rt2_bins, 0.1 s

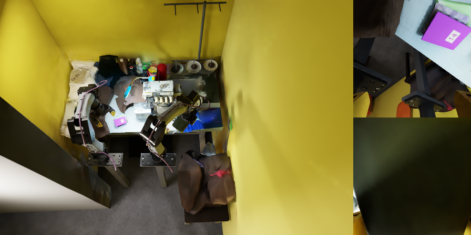R 230 -322 104, 17 -3 -99, -56 -82 -7, 79. L 199 140 131, -18 -26 -95, 72 -69 6, 77. Camera -442 -283 1421, 45 1 -89, 1 -100 -1

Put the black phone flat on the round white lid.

0 144 114 124 128 133 130 71 130 132 132 135 117 108 17
